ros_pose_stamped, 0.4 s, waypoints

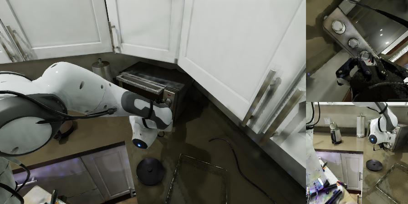R 721 -198 204, 100 0 -9, 6 74 67, 37. Camera 78 -391 726, 72 32 -61, 40 -91 0
pose: {position: {x: 0.7205, y: -0.1979, z: 0.2045}, orientation: {x: 0.266, y: 0.690, z: 0.245, w: 0.627}}
gripper: {position: 0.0374}

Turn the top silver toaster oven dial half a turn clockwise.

pose: {position: {x: 0.7187, y: -0.1966, z: 0.2055}, orientation: {x: 0.306, y: 0.673, z: 0.283, w: 0.611}}
gripper: {position: 0.0003}
